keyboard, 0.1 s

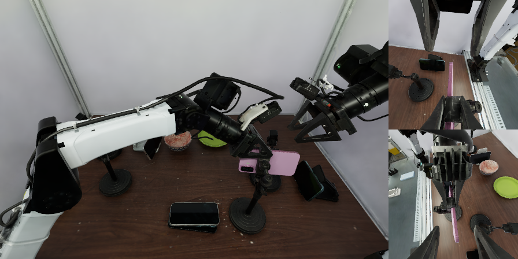R 241 279 332, -74 67 0, 16 19 97, 53. L 177 333 323, 87 46 -17, -7 -24 -97, 22. Camera 583, 0 63 77, 100 0 0

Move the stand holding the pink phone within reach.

R> r1 L> x22
